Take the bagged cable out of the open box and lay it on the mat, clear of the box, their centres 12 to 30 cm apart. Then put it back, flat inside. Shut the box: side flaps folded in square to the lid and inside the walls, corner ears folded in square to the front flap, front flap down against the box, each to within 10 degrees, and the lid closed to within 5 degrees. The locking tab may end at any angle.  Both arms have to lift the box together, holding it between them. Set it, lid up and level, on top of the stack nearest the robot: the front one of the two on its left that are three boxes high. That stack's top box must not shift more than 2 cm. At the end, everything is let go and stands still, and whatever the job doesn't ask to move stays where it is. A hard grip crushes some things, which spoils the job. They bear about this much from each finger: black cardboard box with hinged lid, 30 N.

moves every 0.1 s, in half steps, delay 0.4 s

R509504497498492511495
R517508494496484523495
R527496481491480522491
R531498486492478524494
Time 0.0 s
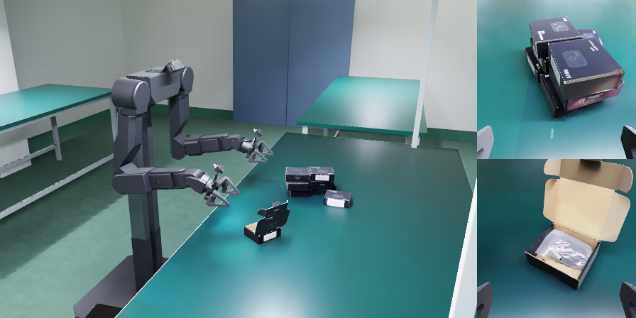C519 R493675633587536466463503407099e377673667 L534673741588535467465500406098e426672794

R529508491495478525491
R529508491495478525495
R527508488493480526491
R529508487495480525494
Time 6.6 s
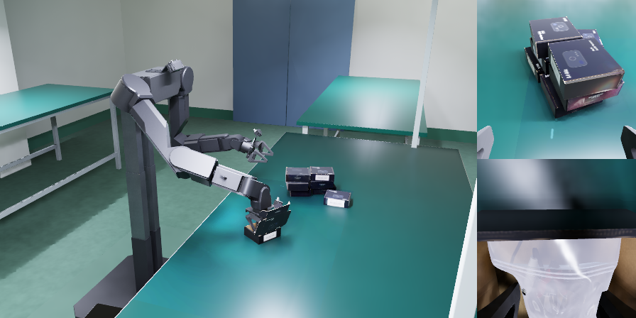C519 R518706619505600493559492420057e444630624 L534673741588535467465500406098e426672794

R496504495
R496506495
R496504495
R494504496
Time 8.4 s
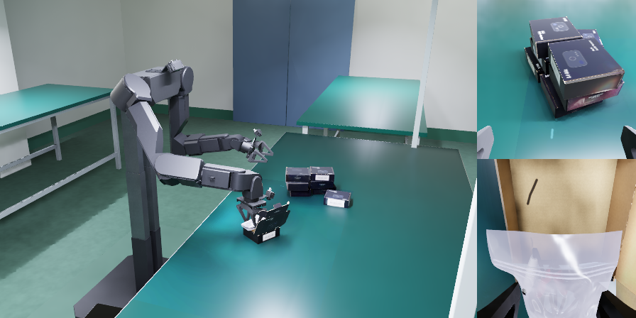C519 R508694616501600494559494419057e430634617 L534673741588535467465500406098e426672794

R455512453
R462514444e472474472
R475516443e485470476
R475518445494500502500
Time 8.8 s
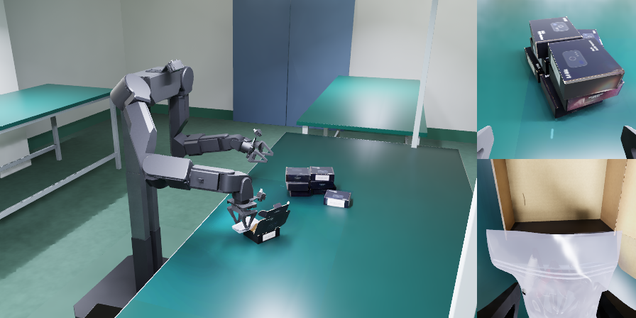C519 R499693609503600494558493419057e421632610 L534673741588535467465500406098e426672794

R489506459
R496506467
R500510470
R498512473
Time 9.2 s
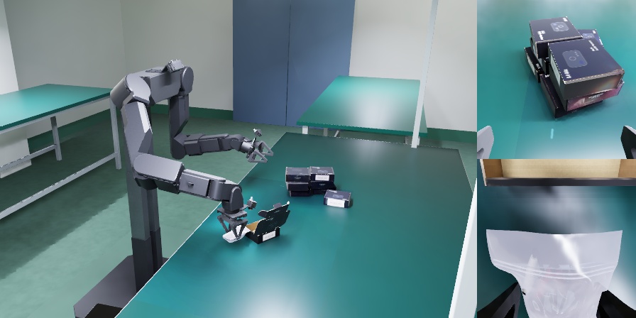C519 R491699602504600496559494420057e415631606 L534673741588535467465500406098e426672794

R502506478
R506502481
R509496484
R510496486
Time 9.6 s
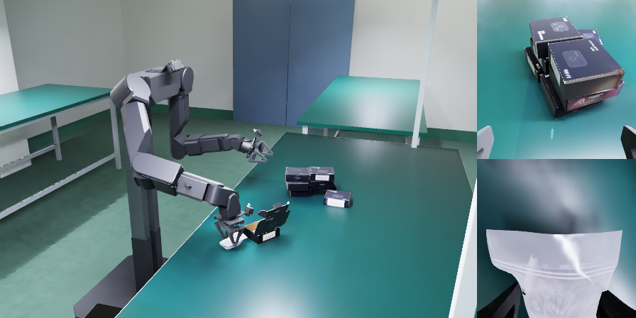C519 R489703599504600495559494419057e415630606 L534673741588535467465500406098e426672794

R513498489
R514502491
R514500493
R513500495
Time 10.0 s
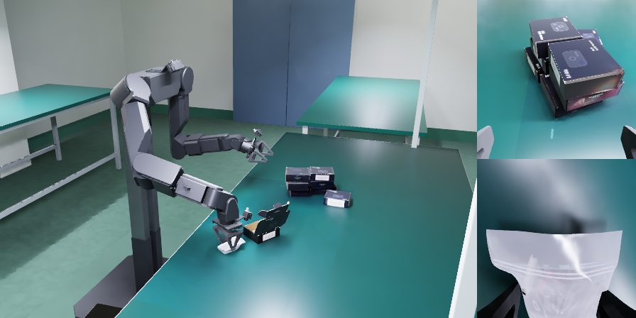C519 R487706597503600495558494419057e415630606 L534673741588535467465500406098e426672794

R511500496
R513498495
R511498496
R511498496
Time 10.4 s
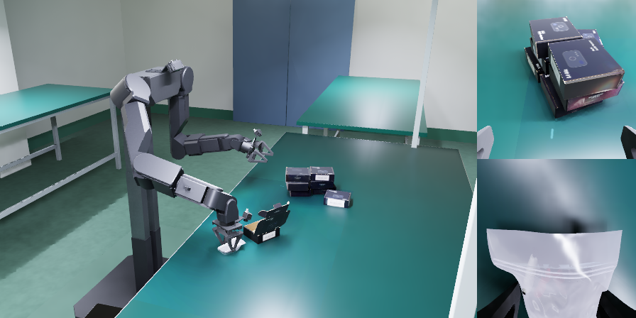C519 R487707596504600495559493420057e415630606 L534673741588535467465500406098e426672794

R511498496
R511498496
R511498496
R511498496498502501520
R511498496498502501520
R511500496498502501514
R510498498
R509500501
R507500502
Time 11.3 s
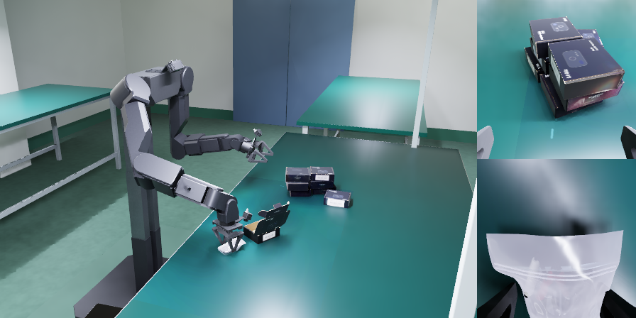C519 R487707596504600494559493419068e416630606 L534673741588535467465500406098e426672794

R507500502
R510486498499500498512
R514470497499500498512
R510436498499498498508
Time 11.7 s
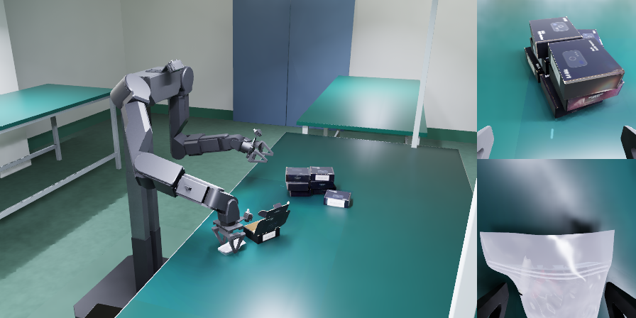C519 R488707595504600494558493419075e416629606 L534673741588535467465500406098e426672794

R510406498
R516422492497500491500
R513458484497500491500
R511480494
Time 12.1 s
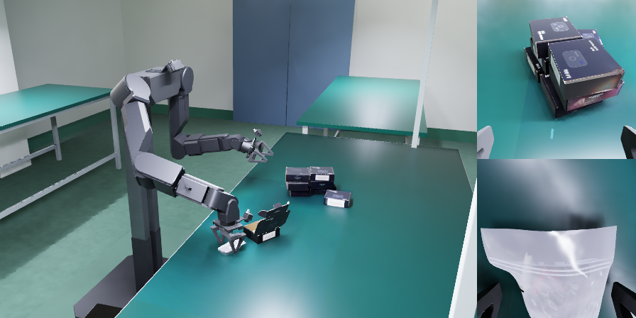C519 R487705596501600494558495419087e416629606 L534673741588535467465500406098e426672794

R510484492
R509482490
R509482490
R505486492
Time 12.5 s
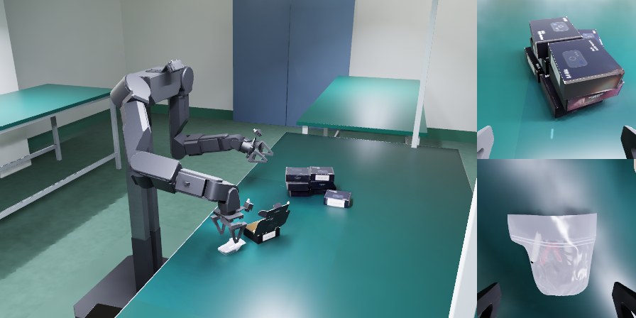C519 R488696597502600494559494419087e413628604 L534673741588535467465500406098e426672794

R505488492
R504490494
R505492496
R504496499
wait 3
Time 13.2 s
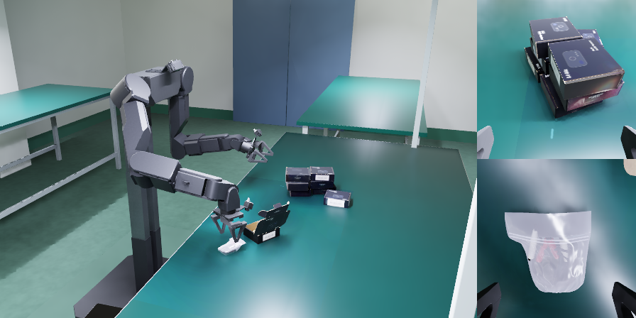C519 R488695596503600494558493419087e413627604 L534673741588535467465500406098e426672794

R495520498500498500500
R491536499500496500500
R481544501501496504500
R477548502500496506500
R478546504501496508500
R479538508501498508500
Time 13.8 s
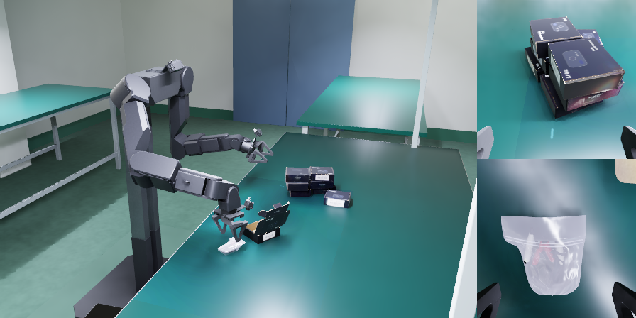C519 R489695595506600493560491420087e413627604 L534673741588535467465500406098e426672794

R484536508501500508500
R488538513502498506500
R488542513502500506500
R490540514503500508500
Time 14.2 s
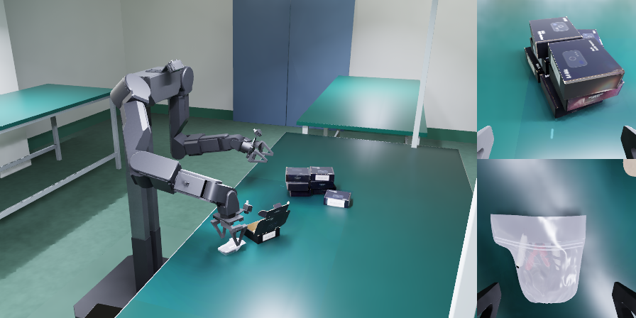C519 R489699594508599493561490422087e413627604 L534673741588535467465500406098e426672794

R490538514503498508495
R492536514500498506495
R492528514
R493522515502498506500
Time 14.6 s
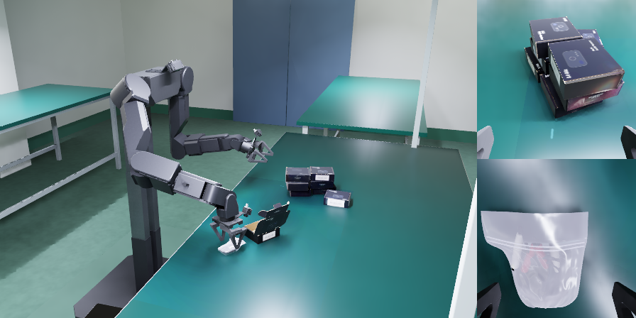C519 R488701593508599493561490421087e414627604 L534673741588535467465500406098e426672794

R493522515502498506500
R493522515
R495520515
R495518515
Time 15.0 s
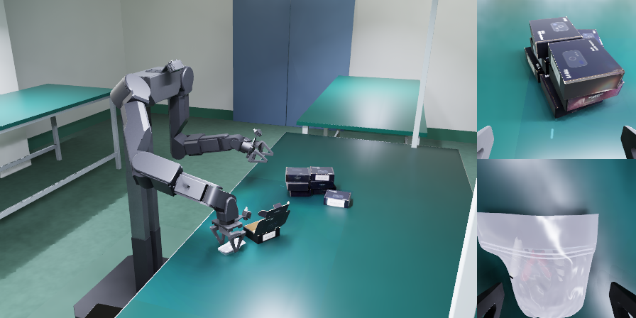C519 R488704593506600493561490422082e415628605 L534673741588535467465500406098e426672794

R496514512
R496510506
R496506501
R496504501
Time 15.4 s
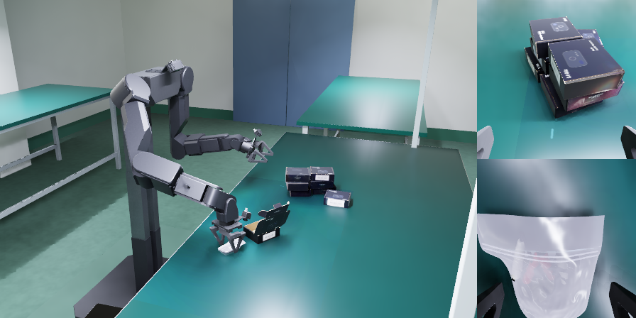C519 R487705594506600493562491422082e415628605 L534673741588535467465500406098e426672794

hold
hold
R501500502502500499495
R501500502502500499495
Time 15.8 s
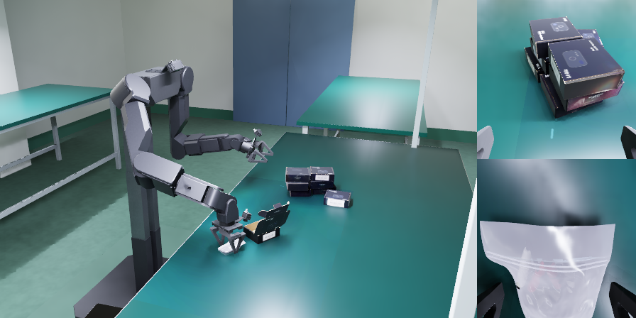C519 R487706594505600493562492422082e416629605 L534673741588535467465500406098e426672794

R500500500500500500492
R500500500500502500492
R500500500500500500492
R500500500500500500492
R500500500500500500492
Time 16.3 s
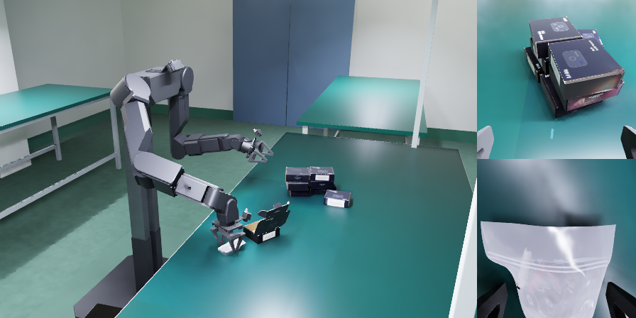C519 R487706594505600494562492422076e416629605 L534673741588535467465500406098e426672794

R500500500500500500492
R500500500500500500492
R500500500500500500492
R500500500500500500492
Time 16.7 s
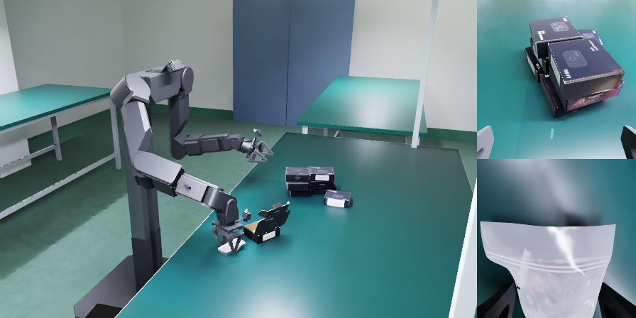C519 R487706594505600493562492422063e416629605 L534673741588535467465500406098e426672794

R500500500500500500495
R500500500500500500495
R500500500500500500506
hold
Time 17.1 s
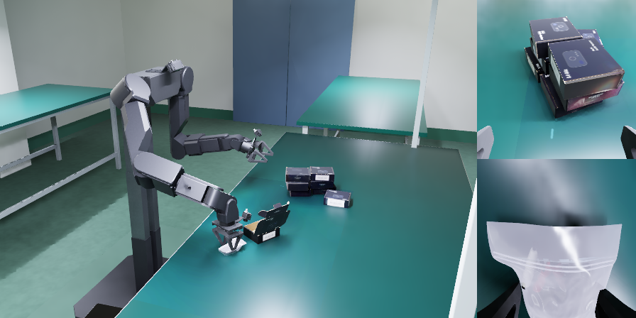C519 R487706594505600493562492422056e416629605 L534673741588535467465500406098e426672794

hold
hold
R500484500
R500468500
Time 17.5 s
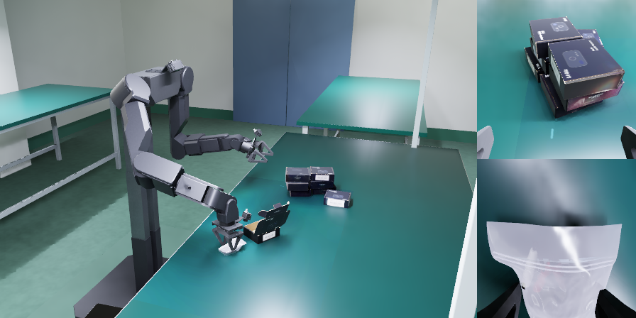C519 R487706594505600493562492422056e416629605 L534673741588535467465500406098e426672794

R522448530
R545430558
R561442567501498491500
R568462569504498492500
R566470563502502495500
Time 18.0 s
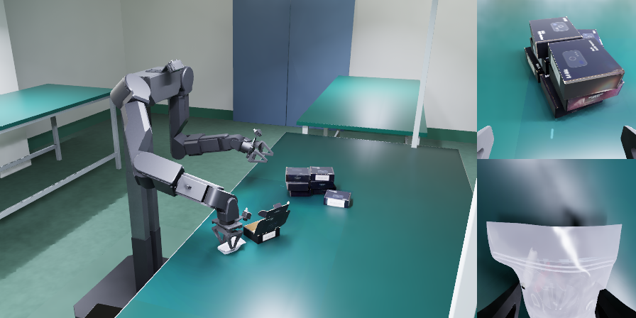C519 R487704596501600493562494421056e416629606 L534673741588535467465500406098e426672794

R573470548500504494500
R573472537502502493500e558482517
R564480530500502496500e557476515
R539490513
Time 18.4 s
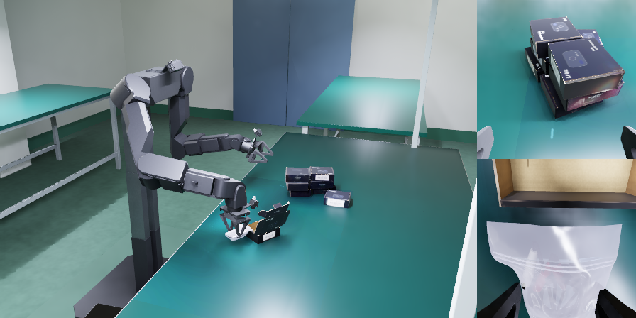C519 R495698607500600493561494421056e420631608 L534673741588535467465500406098e426672794

R528500507
R528500507
R531494503
R529492502
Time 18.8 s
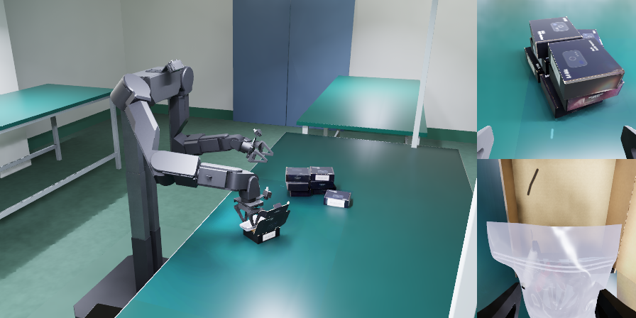C519 R507694616504600494559493420056e430630613 L534673741588535467465500406098e426672794

R522494501
R519494499e522478501
R519494499e522476501
R520490497
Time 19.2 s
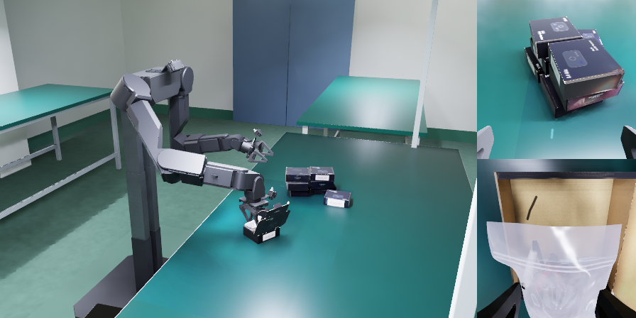C519 R512695618504600495559494419056e435629615 L534673741588535467465500406098e426672794

R518492497
R513494500
R509492497
R508490493
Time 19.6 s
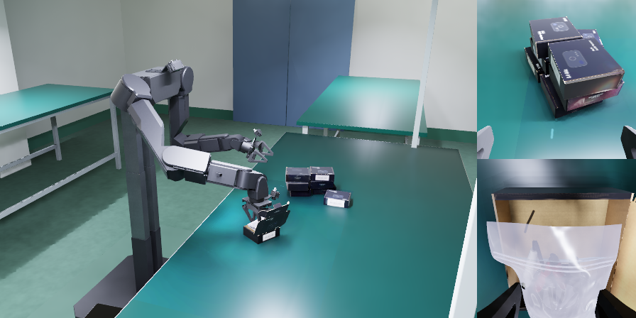C519 R515696619503600494559493420056e439626616 L534673741588535467465500406098e426672794

R508488493
R509488495
R507490495
R505492496
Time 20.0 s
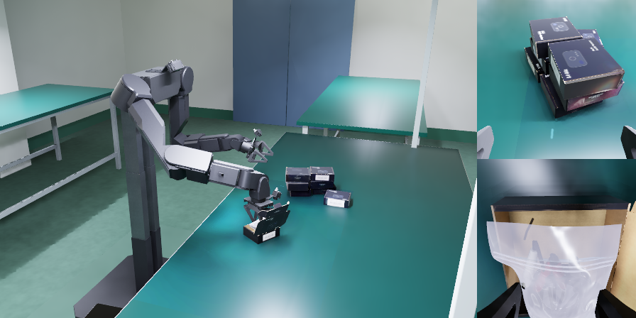C519 R516696620503600495559494419056e440626617 L534673741588535467465500406098e426672794

R501496497
hold
hold
hold
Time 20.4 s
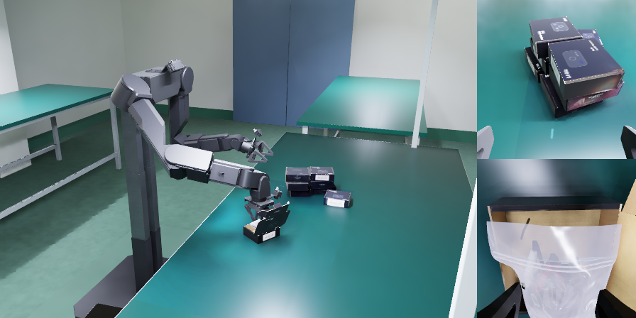C519 R516695620504600494559493419056e440625617 L534673741588535467465500406098e426672794

R497516497
R493532498
R487532500
R489534504
R496534506
R493536505
R491526503
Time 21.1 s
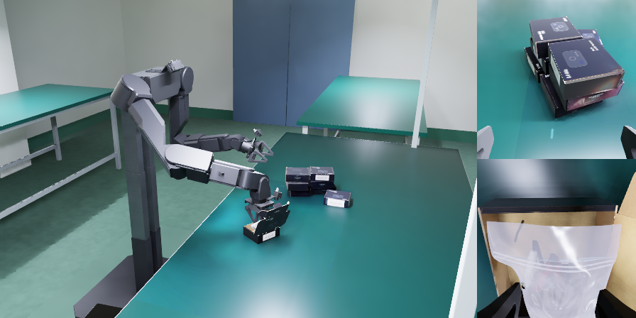C519 R517697619505600493559491420056e441625617 L534673741588535467465500406098e426672794

R492522501
R494522502
R494524502
R500522504
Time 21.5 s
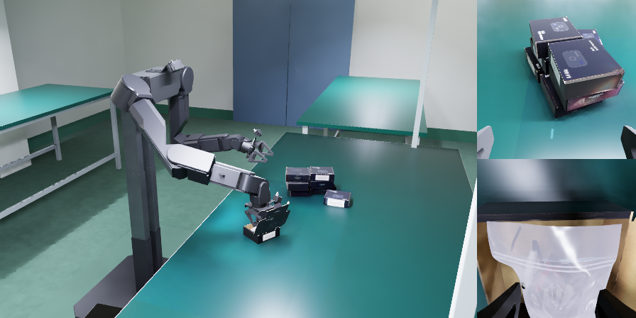C519 R517701619505600493559492420056e442626619 L534673741588535467465500406098e426672794

R499518503
R499510503
R499504503
R499504503
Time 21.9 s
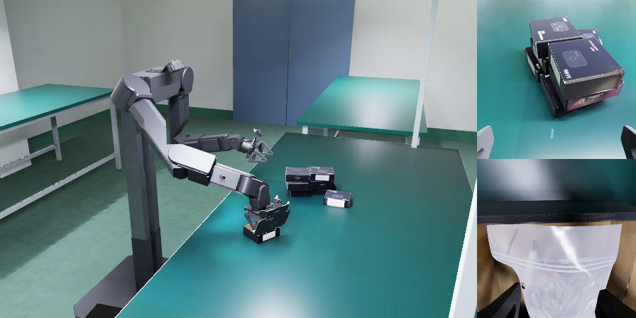C519 R516704618505600494559492419056e443626620 L534673741588535467465500406098e426672794

R499504503
R499504503
R499504503
R499504503
R499504503
R499504503
R499504503
hold
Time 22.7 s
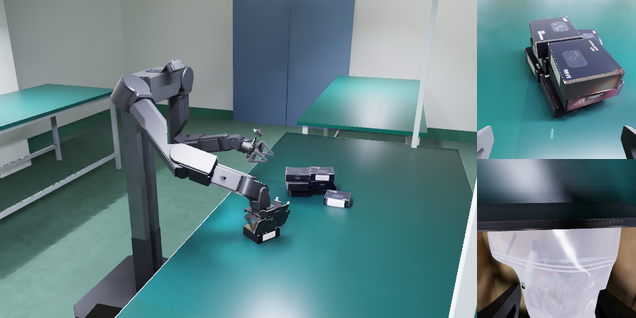C519 R516706618504600494559492419056e444626621 L534673741588535467465500406098e426672794

R499502503500502500514
R499502503500502500507
R498502505
hold
hold
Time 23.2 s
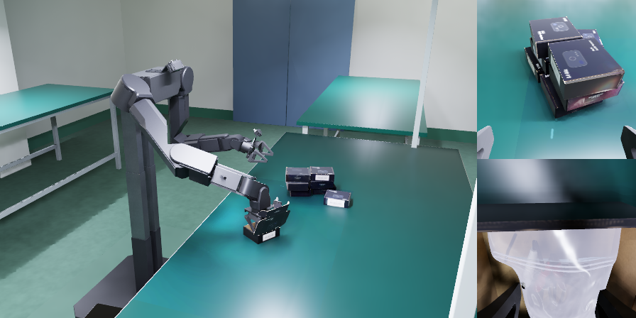C519 R517706618504600494558492419058e444626621 L534673741588535467465500406098e426672794

hold
hold
R502486495
R504474494
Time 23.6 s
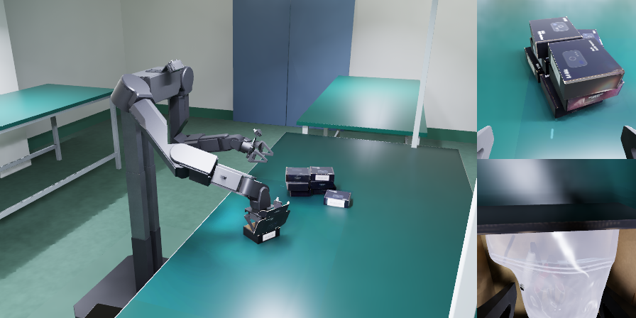C519 R517706618504600493558492419063e445626621 L534673741588535467465500406098e426672794

R506478498501500497505
R502490495501500497505
R498496490501502497512
R498496488502502499510
R498494488500502500506
R498494488
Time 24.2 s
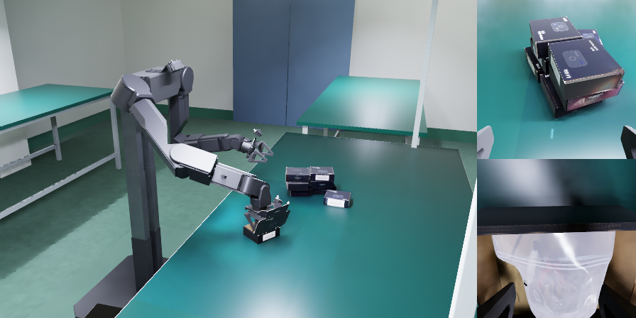C519 R517704619503600493559492420065e444626621 L534673741588535467465500406098e426672794

R498496490
R500494489
R497492499
R493492511500498500500
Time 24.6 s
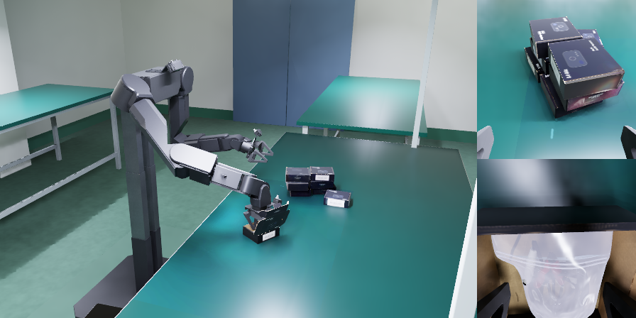C519 R517704619503600493559493420072e444626621 L534673741588535467465500406098e426672794

R491492544501490497500
R483500570502486499500
R479506587504482499500
R485500587503484497500
R486496582501484497500
